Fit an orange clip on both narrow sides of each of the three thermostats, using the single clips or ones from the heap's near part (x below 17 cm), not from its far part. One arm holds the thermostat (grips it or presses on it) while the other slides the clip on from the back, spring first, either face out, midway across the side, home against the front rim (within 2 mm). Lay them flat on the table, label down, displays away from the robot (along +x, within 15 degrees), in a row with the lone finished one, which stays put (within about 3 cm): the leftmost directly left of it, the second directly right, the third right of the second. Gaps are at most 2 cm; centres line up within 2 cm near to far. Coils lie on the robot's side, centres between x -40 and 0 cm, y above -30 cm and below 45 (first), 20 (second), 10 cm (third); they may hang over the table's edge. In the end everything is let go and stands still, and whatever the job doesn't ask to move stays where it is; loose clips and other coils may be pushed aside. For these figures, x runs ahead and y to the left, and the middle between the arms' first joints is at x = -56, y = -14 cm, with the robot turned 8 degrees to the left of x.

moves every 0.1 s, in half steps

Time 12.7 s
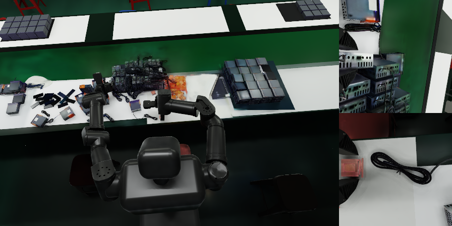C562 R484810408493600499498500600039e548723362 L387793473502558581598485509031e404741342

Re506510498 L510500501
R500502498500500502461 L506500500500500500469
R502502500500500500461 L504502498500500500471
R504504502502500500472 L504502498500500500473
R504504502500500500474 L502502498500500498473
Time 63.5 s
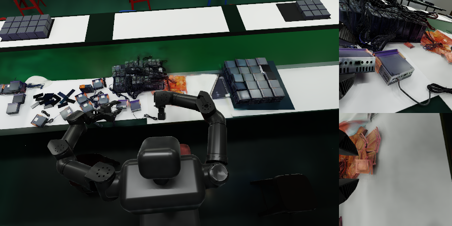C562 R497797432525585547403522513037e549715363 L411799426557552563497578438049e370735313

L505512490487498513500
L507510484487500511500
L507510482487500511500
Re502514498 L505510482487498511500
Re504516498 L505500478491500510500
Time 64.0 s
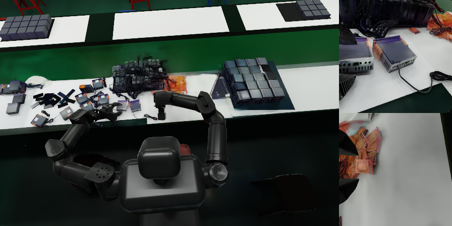C562 R497798432525584547403522512037e549716362 L411802422550565557490570429050e368731310

L503490476494500508500
L499482480498500506494
L499476484500502502494
L497476486500502502495
L497472488
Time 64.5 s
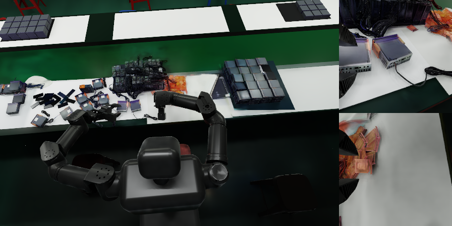C562 R497798432525585547403522513037e550716362 L410798418548568556488568428045e365728306

L497472488
L496482492
L498482496500500500494
Re502514498 L498480496500500500494
Re504516498 L498476498
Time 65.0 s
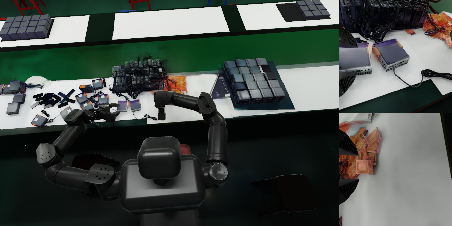C562 R497798432525584547403522513037e550718362 L409792416548568556487568428039e363726303

L498480498
L498480498
L498482498
L498484498
L498486498
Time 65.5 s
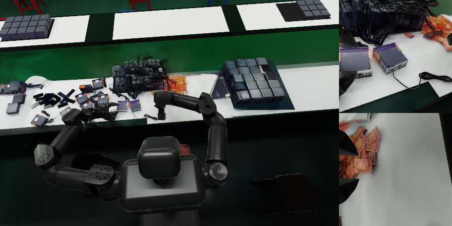C562 R497798432525585547403522513037e550718362 L409788415548568556487568428039e363724301

L498488500
L500488500
L500492500
L500492500
L500492498
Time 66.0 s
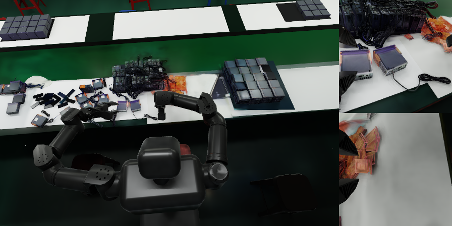C562 R497798432525585547403522513037e550719362 L409786415548568556487568428039e362723301

L500492500
Re502512498 L498494500
Re502514498 L498494500
L498492500
L500492500
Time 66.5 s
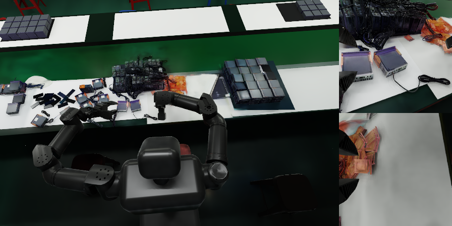C562 R497798432525585547403522513037e551720362 L408784415548568556488568428039e362723301

L500492500
L500492500
L500492500
L500494500
L500494500
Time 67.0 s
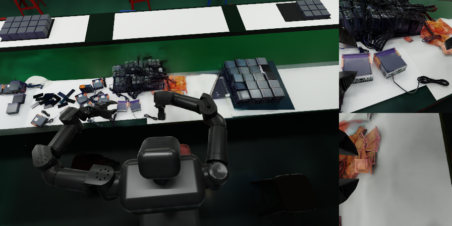C562 R497798432525585547403522513037e551720362 L408783416548568556487568428039e362723300

L500492500
L500494500
hold
hold
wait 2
L500500504498496498500
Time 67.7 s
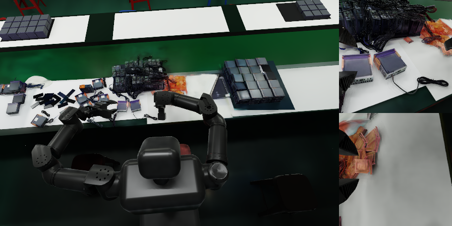C562 R497798432525585547403522513037e551720362 L408782416547568556488568428039e362722300

L498500508498490494500
L499500516499484490500
L499502522499478486500
L501502524499476484500
L503504524497476484500
